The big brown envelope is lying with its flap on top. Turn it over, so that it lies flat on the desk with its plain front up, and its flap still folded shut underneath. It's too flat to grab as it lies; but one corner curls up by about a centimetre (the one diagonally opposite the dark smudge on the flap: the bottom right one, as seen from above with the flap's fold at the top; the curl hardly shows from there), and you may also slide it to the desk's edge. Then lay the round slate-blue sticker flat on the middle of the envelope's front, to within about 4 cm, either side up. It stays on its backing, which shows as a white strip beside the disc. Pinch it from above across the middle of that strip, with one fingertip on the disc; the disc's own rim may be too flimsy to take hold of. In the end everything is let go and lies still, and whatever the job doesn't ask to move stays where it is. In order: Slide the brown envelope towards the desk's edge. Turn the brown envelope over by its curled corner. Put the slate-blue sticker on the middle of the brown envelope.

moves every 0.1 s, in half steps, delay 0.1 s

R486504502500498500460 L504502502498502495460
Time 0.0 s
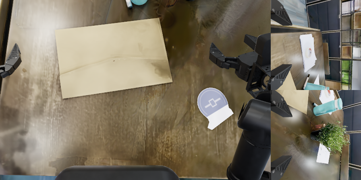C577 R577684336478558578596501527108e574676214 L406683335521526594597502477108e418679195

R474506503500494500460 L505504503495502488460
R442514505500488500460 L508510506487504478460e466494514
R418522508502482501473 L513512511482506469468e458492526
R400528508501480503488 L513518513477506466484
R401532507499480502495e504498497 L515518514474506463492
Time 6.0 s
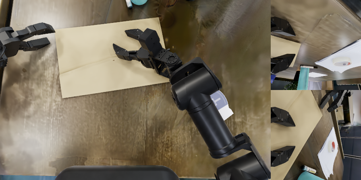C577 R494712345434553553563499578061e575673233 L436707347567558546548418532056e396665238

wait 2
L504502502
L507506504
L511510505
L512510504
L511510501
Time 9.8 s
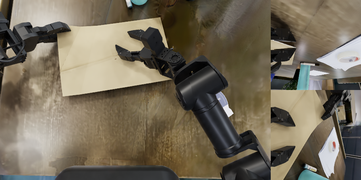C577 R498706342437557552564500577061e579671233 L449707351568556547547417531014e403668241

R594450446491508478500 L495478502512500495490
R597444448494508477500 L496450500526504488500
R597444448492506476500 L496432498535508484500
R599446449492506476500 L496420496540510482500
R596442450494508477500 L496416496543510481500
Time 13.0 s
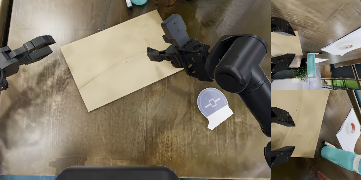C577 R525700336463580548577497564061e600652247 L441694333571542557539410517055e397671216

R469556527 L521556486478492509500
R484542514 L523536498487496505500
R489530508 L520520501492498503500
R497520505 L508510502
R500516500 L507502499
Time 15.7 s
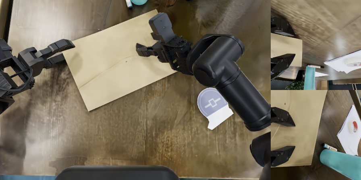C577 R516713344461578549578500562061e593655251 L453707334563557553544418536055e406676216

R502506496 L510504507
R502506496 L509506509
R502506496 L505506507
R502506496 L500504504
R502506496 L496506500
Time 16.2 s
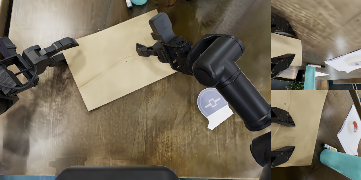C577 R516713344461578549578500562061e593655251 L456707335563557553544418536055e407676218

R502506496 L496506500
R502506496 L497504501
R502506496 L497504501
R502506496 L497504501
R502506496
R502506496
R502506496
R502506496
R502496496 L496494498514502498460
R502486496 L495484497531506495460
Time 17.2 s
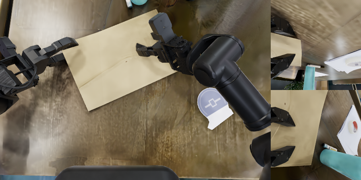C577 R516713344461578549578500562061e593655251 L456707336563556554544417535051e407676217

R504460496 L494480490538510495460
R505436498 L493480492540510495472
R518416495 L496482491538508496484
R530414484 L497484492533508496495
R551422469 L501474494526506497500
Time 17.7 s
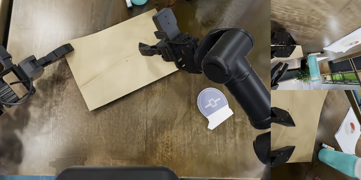C577 R519702340462580547578501563061e595653251 L454704335569533565541409503002e405676211

R564432456 L502468496520502496500
R565454459 L504464496517502497500
R558468469e564454460 L504464496517502497498
R531484482e542464478 L505474498510502498498
R513494495 L505486498
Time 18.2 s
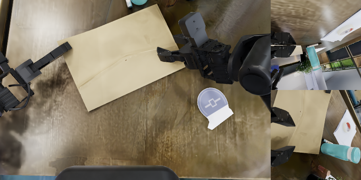C577 R532690332461579548578501562061e607647243 L453699334570522568539409489002e404675208

R495498497 L504488500
R495496497 L504486500
R496494498 L504488500
R496494500 L503492499
R499496502 L502494501
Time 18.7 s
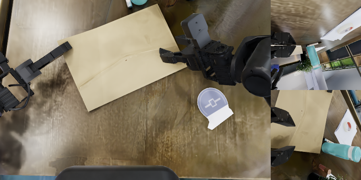C577 R534690331462579548578500562061e609645242 L454698334571521568539409488002e404675208

R499496502
hold
hold
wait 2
R505500494500494496495 L499488497507502499498
R512500490501490494495 L500476496514502498498
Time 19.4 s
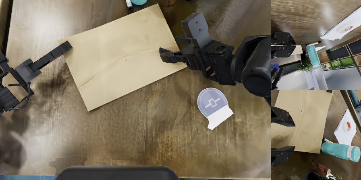C577 R533690331461579548578500563061e610644242 L454696334571520568539409486002e404675208

R527504478502478487500 L500452487529506496498
R537506465503468481500 L500430478541508494498
R547506459503464477500 L500422469546510496498
R546508456501460476500 L503420459547512499498
R548510457501460476500 L503420453547508508498
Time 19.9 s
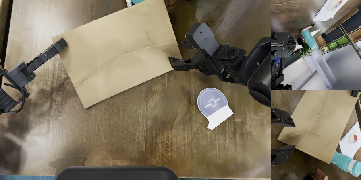C577 R541690324461583540559490580057e618632238 L454680329576495565534417455002e402674204

R548508457501462476500 L505422449548502515498
R549510455501462476500 L507426445548498520498
R547508454502462479500 L507432445545496522498
R550510453500462478500 L510442440544494524498
R550512453501462476500 L513450437545492527498e524496443
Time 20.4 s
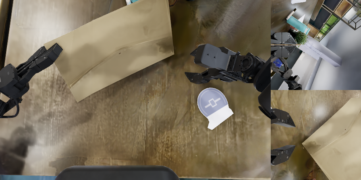C577 R551690315465589530527479594057e625616231 L455662318578482560543447427002e401672195

R548512452500462478500 L517464435543492526498e530496444
R548512452500462478500 L517470435543492526498
R552512454500462478500 L522482433542492528498
R551512452500462478500 L525490432541494529498
R554510455501462476500 L528500434539494530498
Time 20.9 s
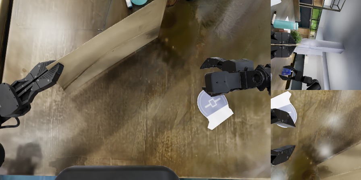C577 R563691303475595520484475596057e628601223 L459653300579479557558497419002e408670181

R554510455499462475500 L530508435539492530498
R554522446495466478500 L532522436539492530498
R555532438492468476500 L535534439536494531498e505482467
R551560425483480476500 L532552444533492532498e497482474
R542580416477492479500 L535566444534492535498
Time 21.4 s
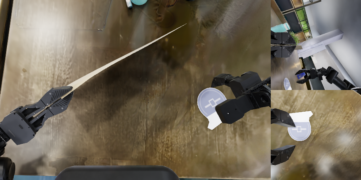C577 R575696290491599512450485585057e628591219 L468655284581481555557544431002e414668172

R527580424479498488500 L533574447532494534498
R520570441485500490500 L530576453531496536498e515496487
R515548465492500494500 L530586457528500538498e494494495
R510530480 L532594453523508543498
R508514493 L526598461515510546498
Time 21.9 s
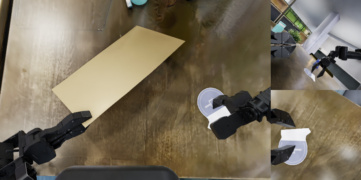C577 R581711277500600501447500585057e628596221 L478674271585494552535580451002e417667169

R504508496 L520598472511510546498
R504506497 L514592480511510541498e484496501
R504504497 L511582487511508537498e478494500
R504504497 L508566488510506529498
R504504497 L505552494507502521498
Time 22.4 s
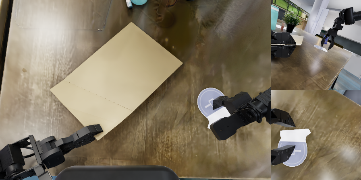C577 R581712277500600500447500585057e628596221 L482698265587522545498591459002e417667169

R504502497 L501534498505500513498e484492496
L500520500503500508498e466486497
L504512493
L504504496
L502502496
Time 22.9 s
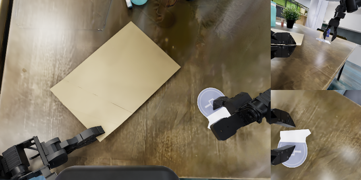C577 R581712277500600500447500585057e628596221 L483705264584528545489592463002e415666169

L502502496
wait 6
L503500504501502516540
L504498506503506530540
L506488505502508537540e467490504
L505494503500510540528e459492511
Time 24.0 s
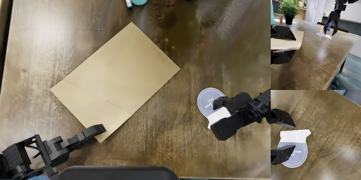C577 R582712277501600500447500585057e628596221 L483706265580541543475589463033e414665168

L500496487499512538516
L489498481499510533508
L470498471498508530500
L458496463496508525500
L449460472493490510500
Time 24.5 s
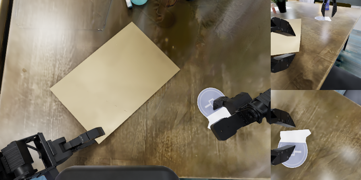C577 R582712277500600500447500585057e628596221 L480706261568564537447577464055e407663169

L444426483492472498500
L445438495490464493500
L445462502489462490500
L448474506488462488500e522444446
L450474506489462486500e515442452
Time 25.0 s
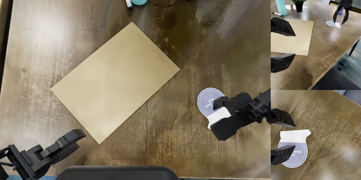C577 R582712277500600500447500585057e628596221 L466693258559566546460574445055e410650154

L450476506488462488500
L450476506488462488500
L454476506491464487500e512444466
L456478507490466488500e496436471
L471488499490478493500
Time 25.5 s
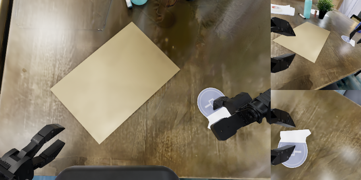C577 R582712277500600500447500585057e628596221 L454686261550564559492571430055e416637145

L484492501496488496500
L492494503499494497500e487478496
L495498502e480480499
hold
hold
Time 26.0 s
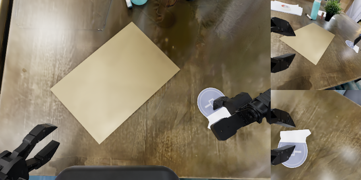C577 R582712277500600500447500585057e628596221 L451685261547564561500569427055e414631142

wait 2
R495504497
R489506495
R487508491
R487508491
R490506493
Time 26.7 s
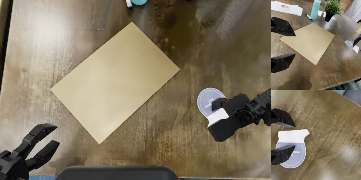C577 R580713276501600500447500585057e628597221 L451685261547564561500569427055e414630142

R493508496
R496512498
R498514499
R502514501
R500500500
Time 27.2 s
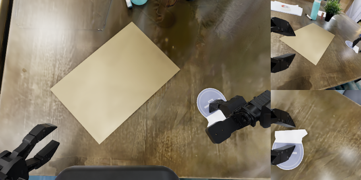C577 R579715275500600500447500585057e628599221 L451685261547564561500569427055e414630142

R500500500
R500498500
hold
R500496500
R500496500
R499496502500500500460
R499496502500498500460
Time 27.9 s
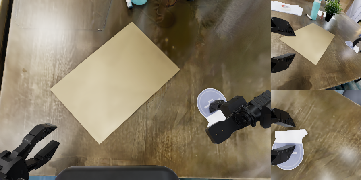C577 R579715275500600500447500585057e628599221 L451685261547564561500569427055e414630142

R501498498500500500460
R502500496500500500467
R501500498500500500467
R499500497498500499467
hold
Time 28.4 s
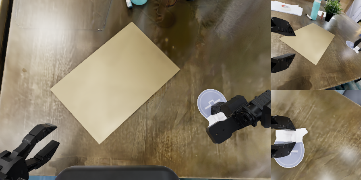C577 R579714275500600500447500585035e628598221 L451685261547564561500569427055e414630142

hold
hold
hold
R495482502
R489466504
R454444520505502503490
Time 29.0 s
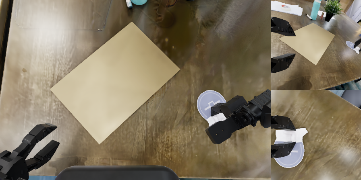C577 R578713274500600499447501585034e628599222 L451685261547564561500569427055e414630142

R421430532507504504490
R387444540508504506490
R370464545509506509490
R358484543508508511490
R355494544508508511490
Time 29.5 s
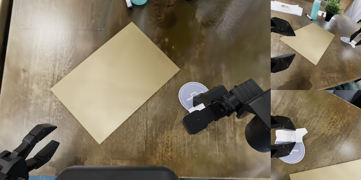C577 R557702281499600503452497588034e625617228 L451685261547564561500569427055e414630142

R353504539505506512490
R360504540506506510490
R362504539506508510490
R365504538505506507490
R367508539504506504490e388526594
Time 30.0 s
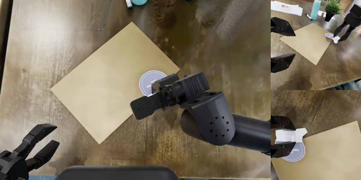C577 R526702290493599508458490590034e604649245 L451685261547564561500569427055e414630142

R368512542504506504490e387510589
R389526539505502503490
R411540532
R451532518
R480518508e485482526
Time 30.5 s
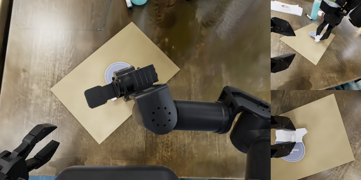C577 R496708298490599511462486591034e577655261 L451685261547564561500569427055e414630142

R497508505e502478523
R504498509
R502496505
R502498505
R502498505
